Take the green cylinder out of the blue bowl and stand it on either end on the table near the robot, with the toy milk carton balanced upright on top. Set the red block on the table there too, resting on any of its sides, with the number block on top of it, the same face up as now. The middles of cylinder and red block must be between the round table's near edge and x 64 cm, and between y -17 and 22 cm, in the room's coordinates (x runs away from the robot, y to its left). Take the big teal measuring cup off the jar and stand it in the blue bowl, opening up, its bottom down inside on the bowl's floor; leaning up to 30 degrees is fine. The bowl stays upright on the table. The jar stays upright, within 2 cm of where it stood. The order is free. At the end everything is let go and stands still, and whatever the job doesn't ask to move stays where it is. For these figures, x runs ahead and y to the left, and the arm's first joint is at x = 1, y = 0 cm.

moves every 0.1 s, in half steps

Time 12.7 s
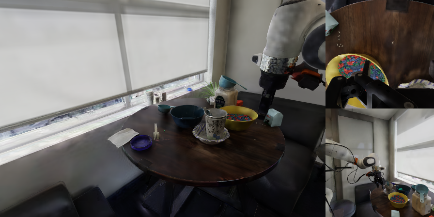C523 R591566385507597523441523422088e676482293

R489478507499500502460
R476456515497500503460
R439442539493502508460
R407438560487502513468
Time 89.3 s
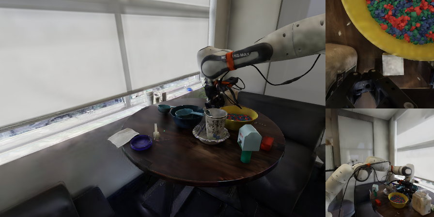C523 R571595445523597491429511430061e630514359

hold
hold
R500504500
R500504500
R500504500501502498460
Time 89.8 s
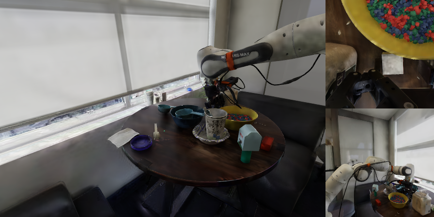C523 R570595445522597491429510431060e630514359

R500504500501502498460
R500502500501502498460
R500500500501502498460
R501500498501500498460
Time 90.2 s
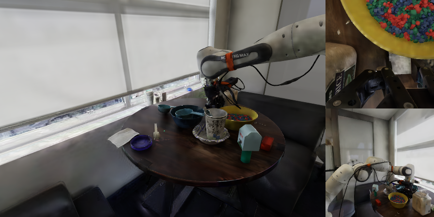C523 R570595445522597491429510431032e630515359

R501500498501500498468
R501500498501500498468
R503500499501500498468
hold
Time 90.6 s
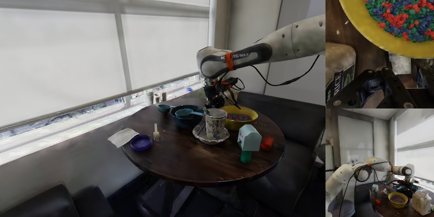C523 R570595445522597491428510431031e630515359

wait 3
R497474503
R489448507
R482418511
R476398515
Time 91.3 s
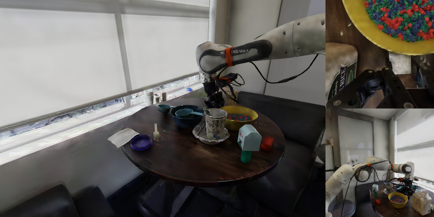C523 R569588444523597490428511431031e629515359

R494386487
R511380459501498503490
R535406419499496504490
R538436422
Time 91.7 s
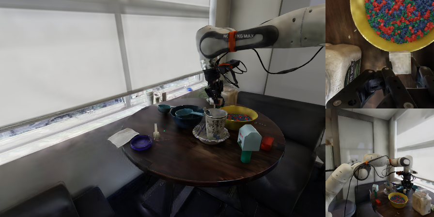C523 R569572440523597492428511431031e630511355

R554456385497496503490
R567482358496496505490
R577498334496496505490
R587512316498496508490
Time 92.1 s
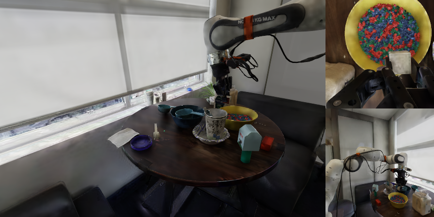C523 R573566428523597490429510430031e637499345

R598528303496498505490
R606554297496498505490
R611574296
R601590318498498506490
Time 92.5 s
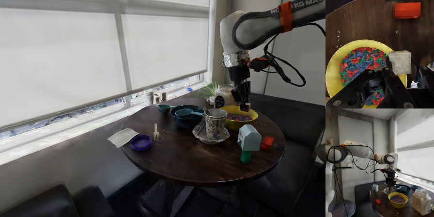C523 R583567403522597488431507428031e650485325

R586590345502500507490
R563576390504500508490
R543566426506500508490
R522550457506500508490
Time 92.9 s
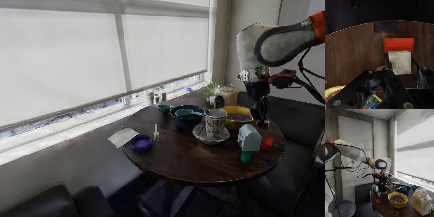C523 R594579384522596486431506428031e659481311

R511540474506502508490
R503526484506502508490
R499514489506502508490
R497508491506500508490
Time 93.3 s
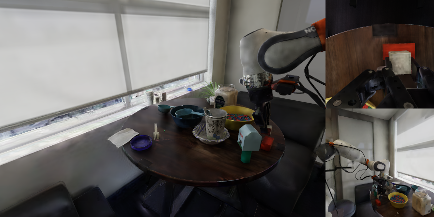C523 R595582383522597486431506428031e661481310

R497504491504500508490
R497504491504500508490
R501502492504500506490
R502502494
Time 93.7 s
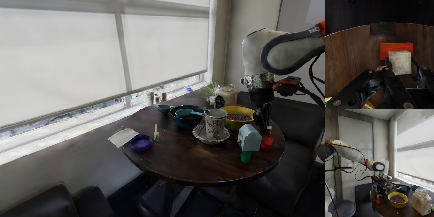C523 R594583382520597488431505428031e662481308

R503500497
hold
R501500504
R500502506
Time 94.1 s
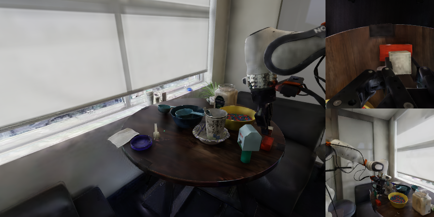C523 R595582381519598489431505428031e663480306

R498502506
R497502503
R497502503
R497502501
R497502503
R497502503
R497502503
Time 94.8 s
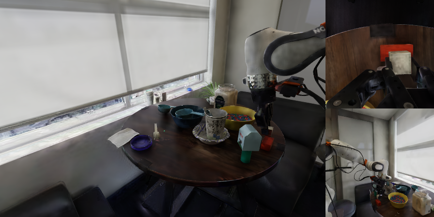C523 R595583381519598489431505428031e662481306

R497500503
R497498503
R497496503
R497496501
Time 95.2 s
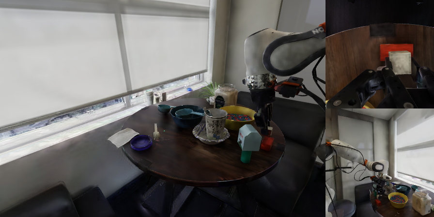C523 R595583381519598489431505428031e662481307

hold
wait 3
R509510492499502497490
R514520488499506497490
R515528486499506497490
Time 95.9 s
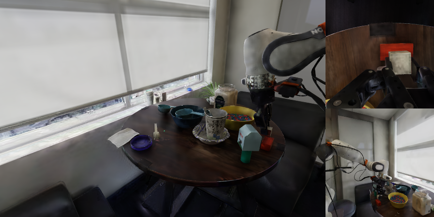C523 R595584381519597488431505428031e662481307

R515532486501506498490
R512530489
R509526492
R506518494503506499490
